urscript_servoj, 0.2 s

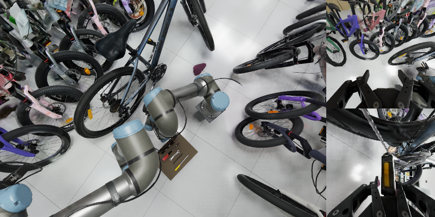R joints -10 -148 -115 -71 47 70, 360 -122 200, 59 -75 -30, 20 -23 95, 42. L joints -10 -70 -86 -107 64 78, 310 628 870, 47 0 -88, -1 -100 0, 88. Camera 31 91 1579, 15 -12 -98, -63 -78 0
servoj([-0.1681, -2.5905, -2.0090, -1.2313, 0.8140, 1.2212]) # right
rq_move(132) # right
servoj([-0.1798, -1.2303, -1.5026, -1.8757, 1.1188, 1.3642]) # left
rq_move(0) # left

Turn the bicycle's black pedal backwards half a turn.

servoj([-0.1625, -2.6242, -1.9964, -1.2480, 0.8070, 1.2343]) # right
rq_move(133) # right
